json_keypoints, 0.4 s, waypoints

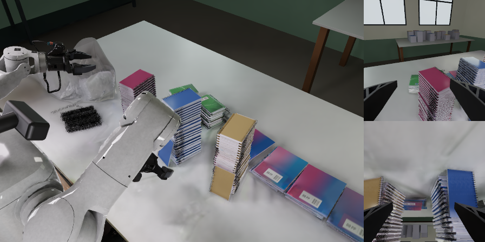R 440 -14 140, 71 -4 -71, 5 100 -1, 89. L 460 411 387, 91 -36 -22, -37 -93 1, 90. Camera -70 -608 1038, 54 52 -66, 70 -72 -1
{"right": {"points": [354.9, -9.4, 224.5, 436.6, -68.8, 139.9, 442.5, 39.9, 139.3]}, "left": {"points": [351.7, 455.0, 413.3, 440.1, 360.5, 387.4, 480.8, 462.4, 386.6]}}

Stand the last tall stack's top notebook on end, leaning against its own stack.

{"right": {"points": [354.7, -9.2, 224.5, 436.3, -69.1, 139.9, 442.3, 40.5, 139.2]}, "left": {"points": [425.3, 414.4, 453.7, 516.2, 324.2, 421.8, 547.6, 428.2, 406.1]}}
